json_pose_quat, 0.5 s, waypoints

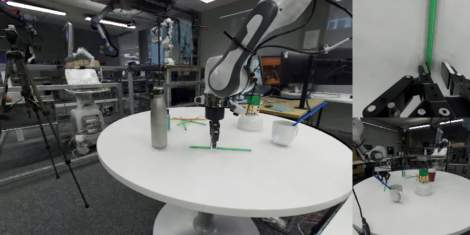R 546 141 21, -1 -2 -100, -78 63 -1, 23. Camera 85 620 312, 81 -52 -26, -54 -84 1
{"arm": {"position": [0.546, 0.141, 0.021], "rotation": [0.009, 0.432, -0.902, 0.009], "gripper": 0.023}}

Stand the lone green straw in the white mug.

{"arm": {"position": [0.556, 0.145, 0.013], "rotation": [0.001, 0.428, -0.904, 0.003], "gripper": 0.024}}
